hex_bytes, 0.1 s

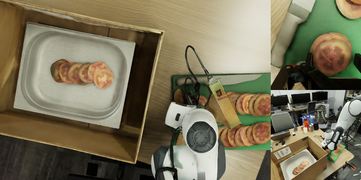R 121 1220 -208, 7 100 3, 47 -1 -88, 74. Camera 1256, -6 99 -12, 100 6 0

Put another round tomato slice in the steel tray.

7FD7FE7F98008008001C8
